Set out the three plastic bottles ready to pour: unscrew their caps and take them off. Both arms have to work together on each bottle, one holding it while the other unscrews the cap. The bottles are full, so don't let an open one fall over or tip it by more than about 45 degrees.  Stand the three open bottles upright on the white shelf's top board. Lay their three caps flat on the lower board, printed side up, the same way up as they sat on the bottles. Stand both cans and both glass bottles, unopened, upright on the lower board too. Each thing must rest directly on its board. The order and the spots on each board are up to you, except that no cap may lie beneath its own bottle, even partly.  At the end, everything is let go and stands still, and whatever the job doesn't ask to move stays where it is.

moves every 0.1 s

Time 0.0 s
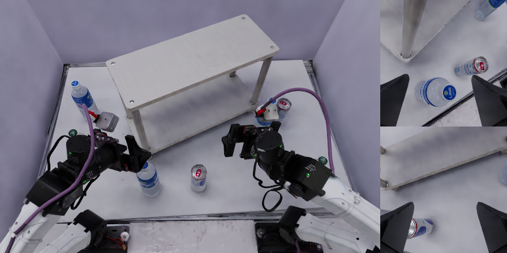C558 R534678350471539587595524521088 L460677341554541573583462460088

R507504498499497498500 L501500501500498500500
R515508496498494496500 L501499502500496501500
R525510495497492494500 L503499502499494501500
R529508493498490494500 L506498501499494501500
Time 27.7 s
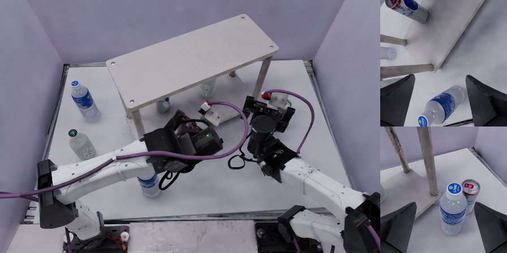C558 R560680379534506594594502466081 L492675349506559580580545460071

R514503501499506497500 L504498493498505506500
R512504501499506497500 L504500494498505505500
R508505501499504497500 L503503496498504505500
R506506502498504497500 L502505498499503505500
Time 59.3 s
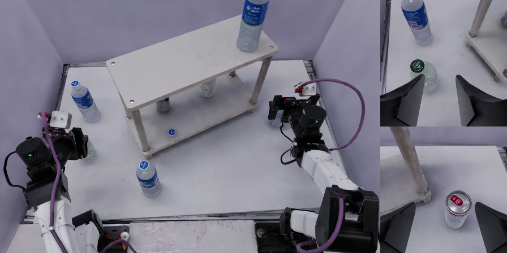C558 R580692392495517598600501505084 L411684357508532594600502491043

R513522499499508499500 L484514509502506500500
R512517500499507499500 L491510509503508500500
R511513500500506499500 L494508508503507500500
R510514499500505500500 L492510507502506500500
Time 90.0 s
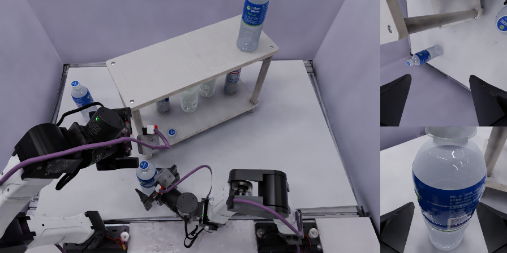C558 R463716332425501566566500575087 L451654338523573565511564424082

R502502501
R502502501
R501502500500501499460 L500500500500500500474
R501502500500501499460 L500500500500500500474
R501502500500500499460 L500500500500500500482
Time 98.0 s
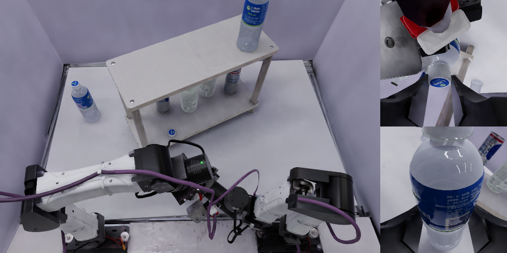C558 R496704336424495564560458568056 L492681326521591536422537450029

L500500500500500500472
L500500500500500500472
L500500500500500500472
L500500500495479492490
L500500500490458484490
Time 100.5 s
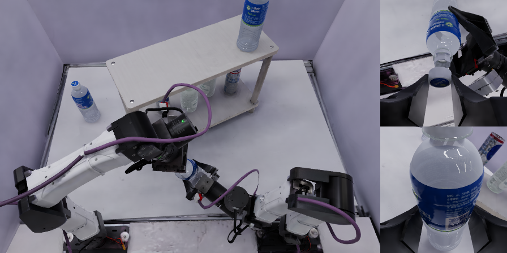C558 R496704336423495564560458568056 L489675324522591534597483485029

L502498499
L502499500
hold
hold
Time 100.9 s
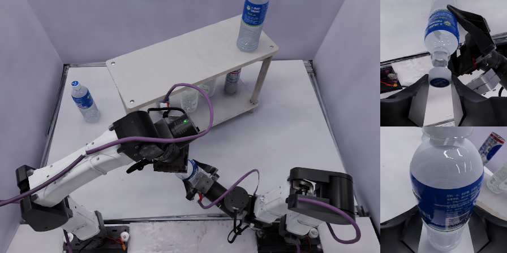C558 R496704336423495564560458568056 L490675323521592534597483485029

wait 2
R507502507498502500490 L501497504503500500490
R513504513497503499490 L502495507504500499490
R523503522495506498490 L505500513506499499490
R532505528494507497490 L507507518507498499490
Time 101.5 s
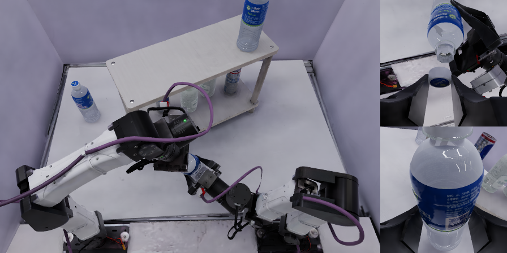C558 R499701341427492568565461565056 L490674324522591536597482486029

R536509529492507495490 L509513523508498499490
R537516528490507492490 L510518525508497500490
R530524520488504490490 L509518523508498500490
R528523518487504490490 L509518526509497500490
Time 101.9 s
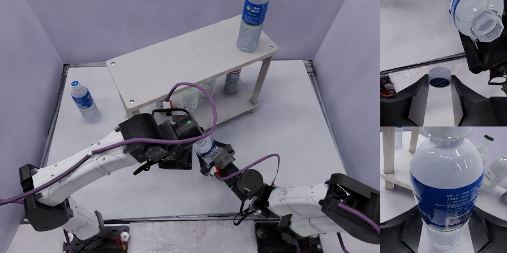C558 R511695352437491577575466557056 L493677328521589541598483487029

R527519518486504491490 L508520529509496500490
R525515519487504492490 L508519529509496501490
R523503520488505494490 L508521531510495501490
R519492520489505496490 L509522533512495502490
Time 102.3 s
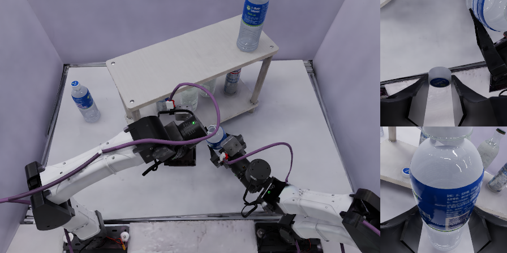C558 R520695358443498582578468553056 L495681334520586547598483490029

R515487517489504497490 L507522531512494502490
R515480515490504498490 L507522533512494502490
R513479513490505497490 L507522534512493502490
R512481511489504496490 L506522534511493502490
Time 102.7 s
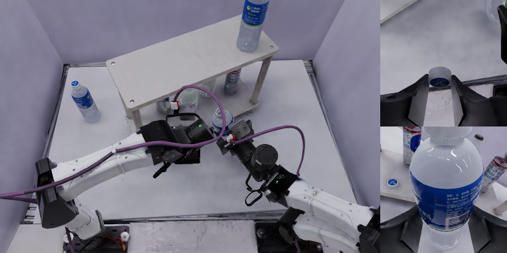C558 R525683364450500587583472548056 L497688341515582556599487493029

R510477508489504497490 L505523533511492503490
R509474506490504497490 L504523532511492503490
R508470504490504497490 L504522531511492504490
R506481501491503497490 L502517526509494503490
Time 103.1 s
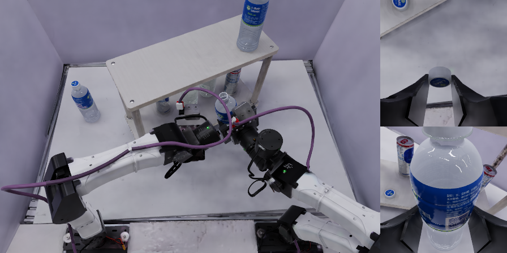C558 R526671366453503588585474546056 L500695348509578562600491498029

R509480503492504498490 L501517526509493502490
R511480504491505498490 L500517526509493503490
R512474506491506498490 L500521529509493504490
R510477506493506499490 L500519525507494504490
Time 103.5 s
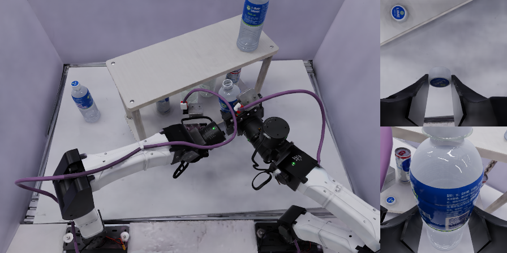C558 R528659367455504589586477545056 L502699353504574567600493501029

R509476508493506499490 L500518524507494503490
R510481509491506498490 L499517524507494503490
R511479511489507497490 L500518526508494504490
R510485509491506498490 L498516522507495504490
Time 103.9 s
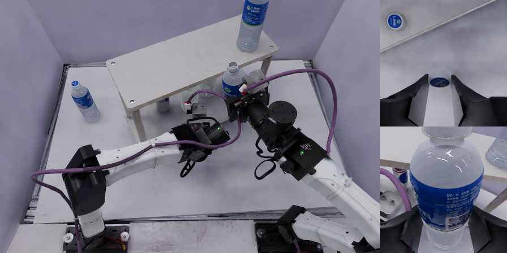C558 R529647369458504591588479542056 L503704358499572570600496505029

R511482509492506499490 L498513523506495504490
R512482510492507499490 L497510525506496503490
R513478514491508499490 L497510529506496503490
R510486511492507499490 L498506525505497502490
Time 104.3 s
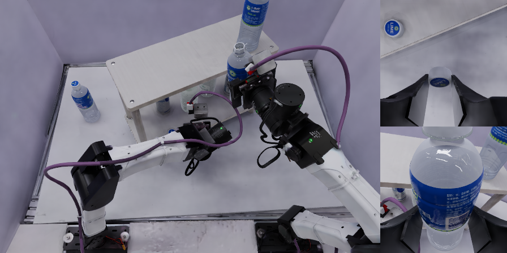C558 R531635372462503593591482538056 L503709363495570571600499508029

R510484512493508501490 L499502525505498501490
R510485514493509501490 L500498527505499501490
R510480519493511502490 L499498530506499501490
R505478525494513504490 L497500532505499502490
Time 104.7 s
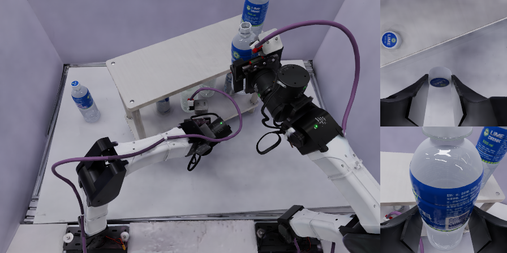C558 R532625376468502595594486532056 L504711368493569572600500509029

R501479529495515505490 L496501532504499502490
R498484530495516505490 L496499531504500502490
R490494533495516505490 L496498532504500501490
R483502533495515505490 L496499532503500500490
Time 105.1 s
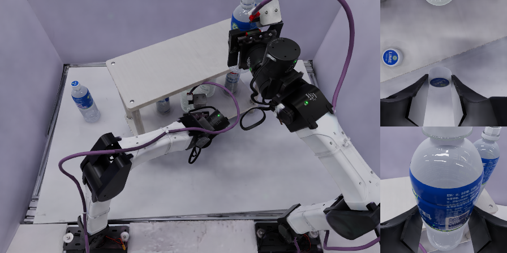C558 R529615385481499598598493519056 L502712376491568573599501511029

R484507527495513504490 L497498527
R483509530496511504490 L498499526
R484507532497511504490 L499500525
R487502528498509505490 L500500522
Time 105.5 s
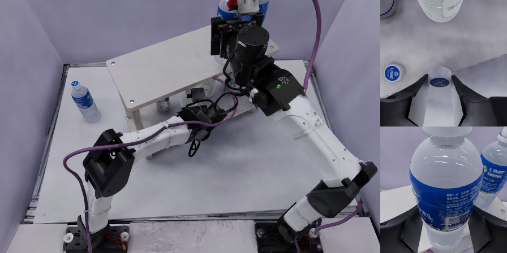C558 R523617393489501599599496511056 L501712381490567573599501512029

R490505529499507504490 L500501522
R495509527499504502490 L499502520
R499510526499503501490 L501501519
R501513521 L501503516
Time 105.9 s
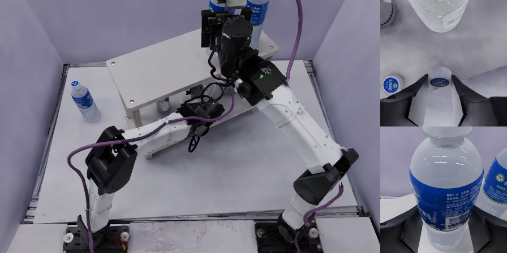C558 R518619402494500600600498506056 L500713386490567573599502512029

R503515516 L501504513
R503515510 L501505510
R501519508 L501505509
R501520506496500499490 L500505508
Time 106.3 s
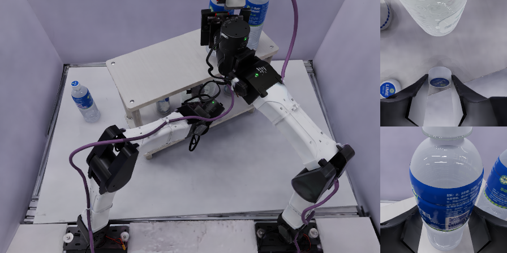C558 R518621405495499600600499505056 L501714388491567574599501511029

R503517503496500499490 L499506507
R504514502 L498508506
R504517501 L497509505
R504520501497500499490 L497510505
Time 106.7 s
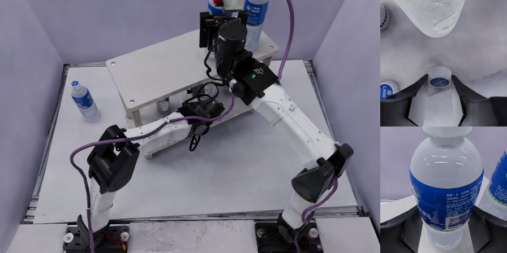C558 R518623406495499600600499505056 L502714388492566574599500511029

R505517499497500499490 L496510504
R507508497 L495510503
R508499496 L494511503
R508500495 L494510503
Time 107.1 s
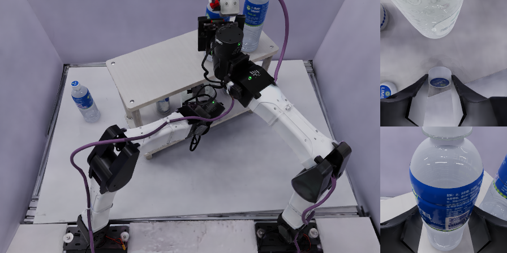C558 R517627407495500600600498505056 L502714389492566575599499511029

R509501495 L494510502
R509501495 L495509502
R508500495 L497505502
R506499497
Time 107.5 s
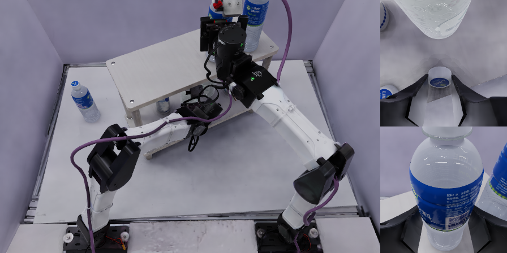C558 R519627406496500600600499504056 L501717389492567574599501511029

R502501498
R500505499
R499508500497499498490
R498508501498499498490
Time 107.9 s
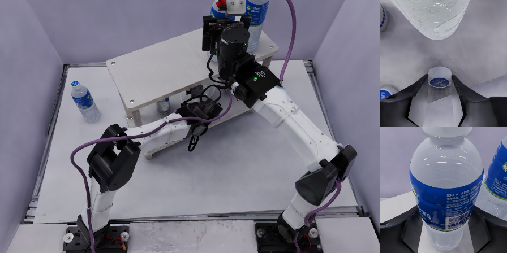C558 R520626406496500600600500504056 L501717389492566574599500510029

R498506501
R499503501
hold
hold
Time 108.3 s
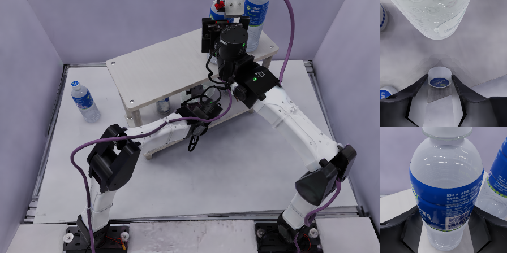C558 R519628406495502600600498505056 L501717389492566574599500510029

R500499501500501500529 L500499499500499500516
R500499501500501500529 L500500499500499500516
R500499501500500500527 L500499499500499500515
R499508501497500498500
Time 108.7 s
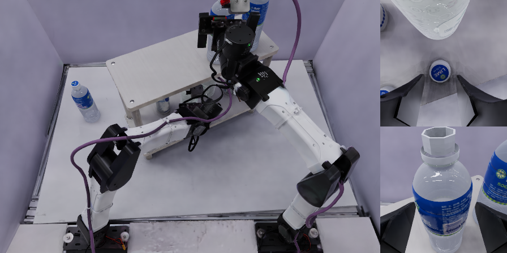C558 R520621405495495600600503505084 L501717389492566574599500510043

R497520504494500495500
R496526506492500494500
R496526506493500494500
R496525506493500495500
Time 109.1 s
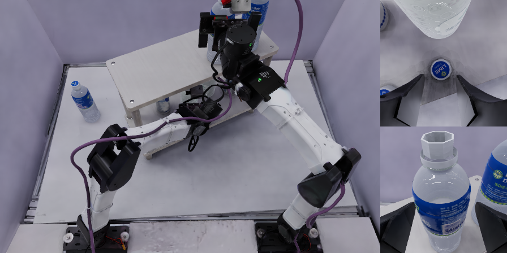C558 R521622404495496600600502505084 L500717389492567574599501511043

R496521506494500496500
R496518506495500496500 L501498501
R497512504497500498500 L501498502
R499503501 L501498502
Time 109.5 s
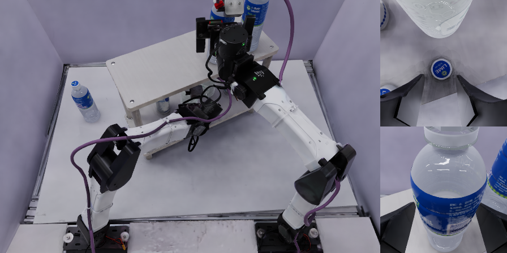C558 R519628406495502600600498505084 L500717389491567574599501511043

R501497499 L501498502
R501496498 L501498502
R501496499 L501498502
R501496498 L501498502
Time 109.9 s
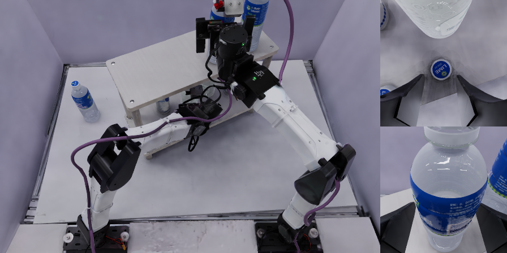C558 R519628406496502600600498505084 L500717389491567574599501511043

R501496498 L500498501
R501496499
R501496499
R501496499
R501496499
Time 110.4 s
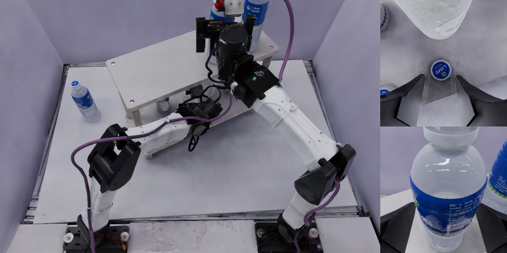C558 R519628406496502600600499504084 L500717389491567574599501511043

R501497498
R501498498
R501498498
R501497498
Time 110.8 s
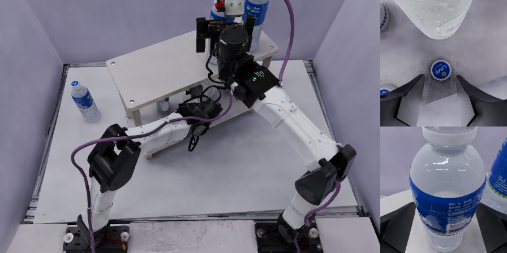C558 R520628406496502600600499504084 L500717389491567574599501511043

R500497499
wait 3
R501499493 L500495492500500501500
R502498486500501500500 L499490483499499501500
R503497477 L500484472
